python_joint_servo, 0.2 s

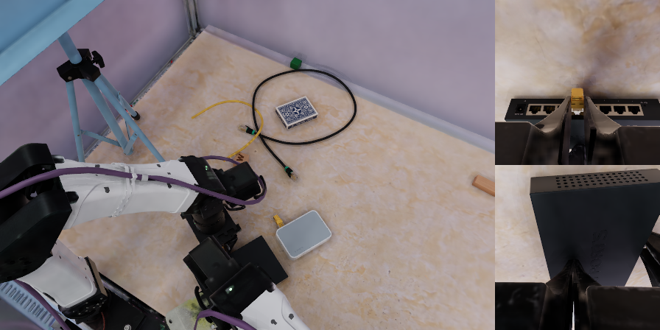R joints 71 114 81 -46 0 -81, 165 66 39, 4 18 -98, 47 86 18, 0. L joints -29 94 53 -48 0 -91, 214 146 22, -1 0 -100, 88 -48 -1, 12. Camera 65 -2 762, 41 24 -88, 50 -86 0
right.servo_j([1.233, 1.981, 1.407, -0.808, 0.003, -1.409])
right.gripper.move(0.000)
left.servo_j([-0.513, 1.642, 0.925, -0.845, 0.002, -1.585])
left.gripper.move(0.012)

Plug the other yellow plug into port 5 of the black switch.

right.servo_j([1.229, 2.000, 1.370, -0.770, -0.001, -1.414])
left.servo_j([-0.515, 1.642, 0.925, -0.846, -0.001, -1.590])
left.gripper.move(0.025)
